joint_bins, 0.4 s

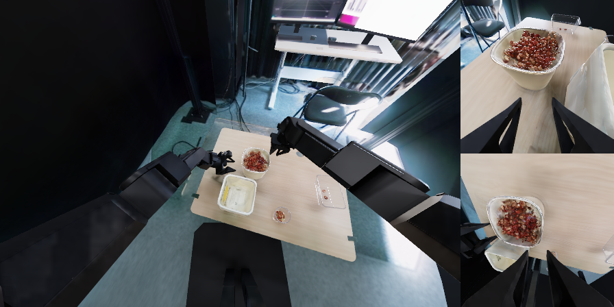R joints -35 23 50 -70 -60 -37 81, 555 -173 209, -13 20 -97, -14 -97 -18, 30. L joints 35 -7 -46 27 -19 -50 28, 538 22 107, 8 -82 -57, -99 -10 1, 50. Torso joints 20. Base. Camera 219 27 775, 51 1 -86, 0 -100 -2

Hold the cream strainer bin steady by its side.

124 122 134 144 114 131 114 80 129 131 128 125 128 129 127 129 128 128 128 128
